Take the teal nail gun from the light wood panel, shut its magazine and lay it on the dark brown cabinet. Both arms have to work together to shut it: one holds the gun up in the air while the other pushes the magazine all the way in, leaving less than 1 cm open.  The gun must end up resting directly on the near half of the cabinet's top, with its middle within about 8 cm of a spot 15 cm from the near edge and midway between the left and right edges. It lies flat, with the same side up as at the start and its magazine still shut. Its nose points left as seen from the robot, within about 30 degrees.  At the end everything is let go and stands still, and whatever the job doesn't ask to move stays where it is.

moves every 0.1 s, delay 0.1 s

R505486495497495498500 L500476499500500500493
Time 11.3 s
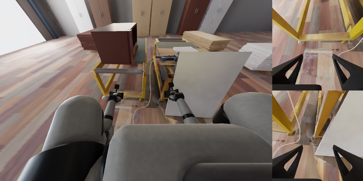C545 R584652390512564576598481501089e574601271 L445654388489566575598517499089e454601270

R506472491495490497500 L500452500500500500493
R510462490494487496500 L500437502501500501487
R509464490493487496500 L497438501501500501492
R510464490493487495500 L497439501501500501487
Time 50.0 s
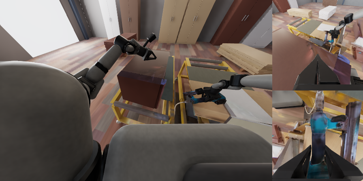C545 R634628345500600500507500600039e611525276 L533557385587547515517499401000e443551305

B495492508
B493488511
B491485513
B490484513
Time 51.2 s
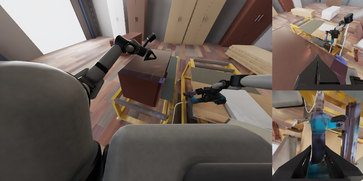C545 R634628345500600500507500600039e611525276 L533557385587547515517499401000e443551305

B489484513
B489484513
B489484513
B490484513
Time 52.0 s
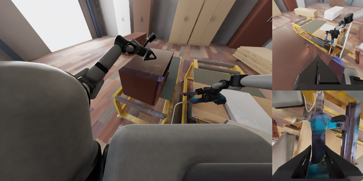C545 R634628345500600500507500600039e611525276 L533557385587547515517499401000e443551305

B489484514
B489484514
B489484513
B492489509
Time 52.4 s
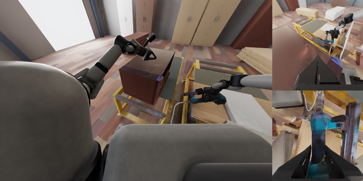C545 R634628345500600500507500600039e611525276 L533557385587547515517499401000e443551306

B495493505
hold
hold
hold
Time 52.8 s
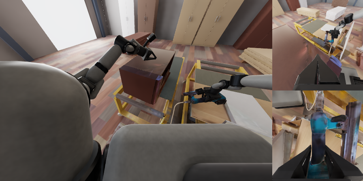C545 R634628345500600500507500600039e611525276 L533557385587547515517499401000e443551305

hold
R505510492501503505490
R512521484501505510490
R516524479501506510490
R520525476500507509490
R517523480501507511490
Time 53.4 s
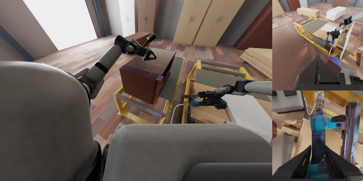C545 R638635339489599501512500599039e612531276 L533557385587547515517499401000e443551305

R513520485502506510490
R507523485501505508490
R502524488500503508490
R500518493500502506490
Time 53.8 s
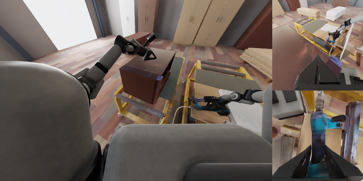C545 R644643333479598504519500598039e613539277 L533557385587547515517499401000e443551305

R499515496500501503490
R499513498
R498512499
R498507498
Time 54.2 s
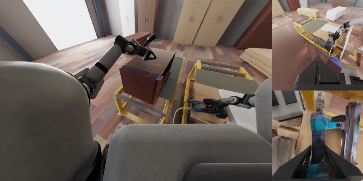C545 R644649332476597505521500598039e611546279 L533557385587547515517499401000e443551305

R498506498
R500505500
R500506500
R499508499
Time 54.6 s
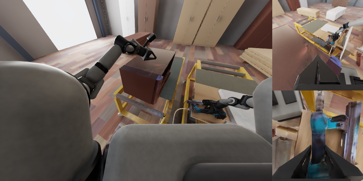C545 R644652333475597505521500598039e610549281 L533557385587547515517499401000e443551305

R498509498
R497508496
R497506495498499501518
R497504495498499501518
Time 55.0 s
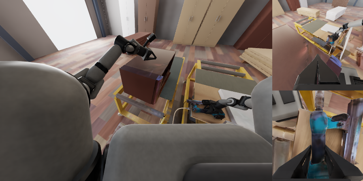C545 R644653333476597506521499598039e610551281 L533557385587547515517499401000e443551305

R496504496499500501517
R495507492
R494509491497499502500
R494506494
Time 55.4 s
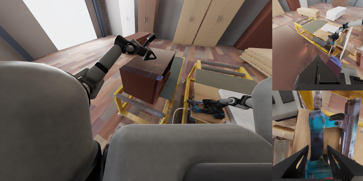C545 R645652334476597507521498598055e609550282 L533557385587547515517499401000e443551305

R496505493
R497504496498500494500
R500500501498500487500
R501496504497499484500
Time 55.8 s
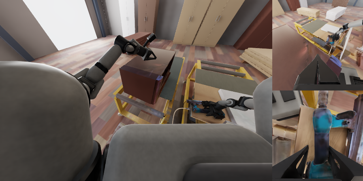C545 R644655331481598504521501598056e609549281 L533557385587547515517499401000e443551305

R500494506498499485500
R501495505499500484500
R502494505499500484500
R502494505498499484500
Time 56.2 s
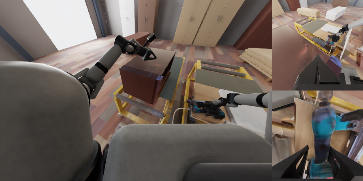C545 R644655331503600498521501598056e610541280 L533557385587547515517499401000e443551305

R502495505498499484500
R500497505499499490500
R496498506
R499497504
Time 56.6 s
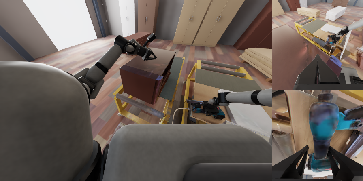C545 R645654332520598495521500598056e609538281 L533557385587547515517499401000e443551305

R500498502
R500499501
R499499501
R499498501
R500498502
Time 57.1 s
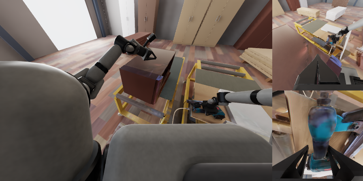C545 R645654332520598496521500598056e608538281 L533557385587547515517499401000e443551305

R501499502
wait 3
R501500501500500500494 L505499501
R500500503500500500494 L509500501
R500499505 L511500501
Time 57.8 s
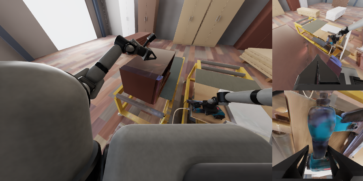C545 R646654332521598496521500598050e608538281 L534557385587546514517499401000e444551306

R498500504 L508499501
R498500501499500501460 L505499503
R499501500499500501460 L506499502
R499500501500500500462 L508500502
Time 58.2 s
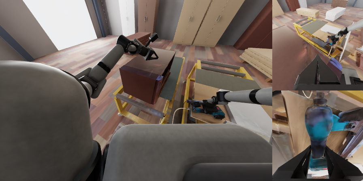C545 R645653333521598495521500598039e608538282 L537556385588546514516499401000e446551307

R499500501500500500462 L509500502
R498500501500500500462 L506500502
R498500501 L502500502
hold
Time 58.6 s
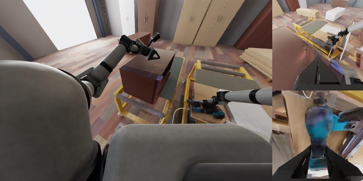C545 R645653333521598495521500598039e608538282 L539556385588546514516499401000e448551308

R498500501
hold
hold
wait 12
R498478503
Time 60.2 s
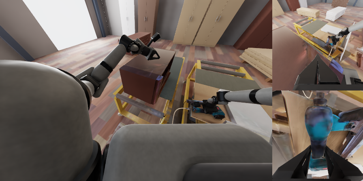C545 R645653333521598495521500598039e608537282 L539557386587546514517499401000e448551308

R498457505
R500438510
R515425518505503497490
R518422519506504496490
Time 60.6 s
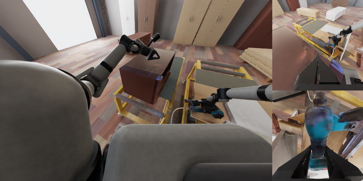C545 R638644332517598492517506598039e609530278 L539557386587546514517499401000e448551308

R509428515504503497490
R495436515502500499490
R487439519503497499490
R483439524505495499490
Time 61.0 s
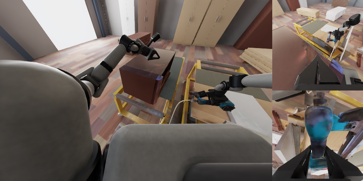C545 R638622336519598492517505598039e610516272 L539557386587547514517499401000e448551308

R482438525505494498490
R479440525504494498490
R476441525504494498490
R474442526504494499490
